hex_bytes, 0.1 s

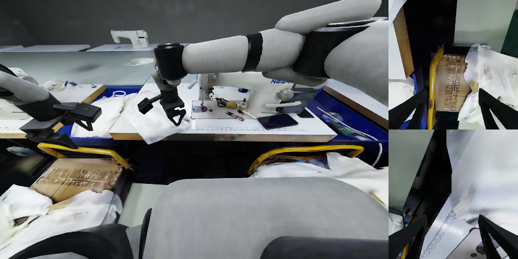R -86 293 341, 0 100 0, -46 0 89, 69. L -353 253 212, 1 100 1, 2 1 -100, 69. Base. Camera 675, -1 73 69, 100 1 0

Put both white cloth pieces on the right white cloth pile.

8118108127FC8017F8389800800800800800800399800800800
